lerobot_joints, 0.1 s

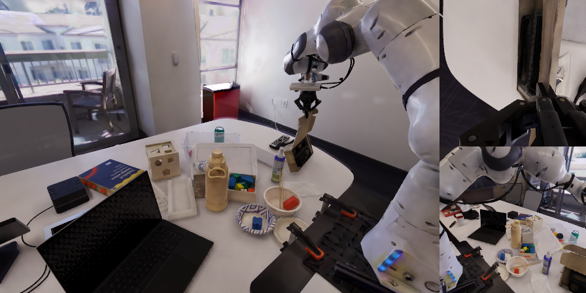R joints -19 53 -34 -73 21 115 26, 525 -500 285, -14 -3 -99, 97 19 -14, 3. Camera 45 526 662, 65 -59 -48, -66 -75 2
{"j1.pos": -18.6, "j2.pos": 52.8, "j3.pos": -33.7, "j4.pos": -73.5, "j5.pos": 20.8, "j6.pos": 114.7, "j7.pos": 26.2, "grip.pos": 3}

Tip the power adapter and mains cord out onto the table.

{"j1.pos": -20.2, "j2.pos": 52.8, "j3.pos": -33.3, "j4.pos": -70.2, "j5.pos": 22.1, "j6.pos": 112.5, "j7.pos": 26.8, "grip.pos": 0}
